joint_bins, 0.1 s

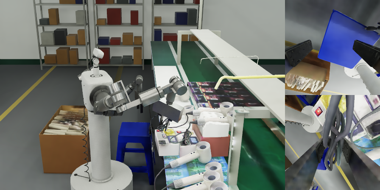R joints 78 29 -64 -72 131 113 -38, 254 -668 163, -7 27 -96, 62 -74 -25, 33. L joints -118 -87 105 -109 -12 135 -21, 477 431 -194, 2 1 -100, 1 -100 -1, 94. Torso joints 0. Base. Camera -384 -2150 947, 31 89 -34, 95 -33 0

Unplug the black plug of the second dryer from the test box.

134 130 127 123 131 124 148 0 128 128 128 128 128 128 128 255 128 128 128 128
